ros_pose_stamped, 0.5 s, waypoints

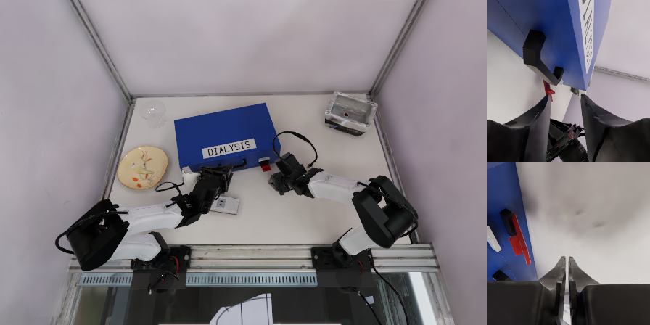R 271 -86 40, 51 20 -84, -78 -32 -54, 0. L 275 76 121, 90 -20 -38, 37 -11 92, 31. Camera -179 -3 962, 50 3 -86, 0 -100 -3
right_pose: {position: {x: 0.2708, y: -0.0865, z: 0.0402}, orientation: {x: -0.795, y: 0.536, z: -0.162, w: 0.233}}
right_gripper: {position: 0.0000}
left_pose: {position: {x: 0.2746, y: 0.0763, z: 0.1205}, orientation: {x: 0.655, y: 0.512, z: 0.354, w: 0.428}}
left_gripper: {position: 0.0306}

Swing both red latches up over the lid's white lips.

right_pose: {position: {x: 0.2797, y: -0.0811, z: 0.0505}, orientation: {x: -0.785, y: 0.540, z: -0.171, w: 0.252}}
left_pose: {position: {x: 0.2611, y: 0.0988, z: 0.1256}, orientation: {x: 0.796, y: 0.348, z: 0.376, w: 0.323}}
left_gripper: {position: 0.0200}
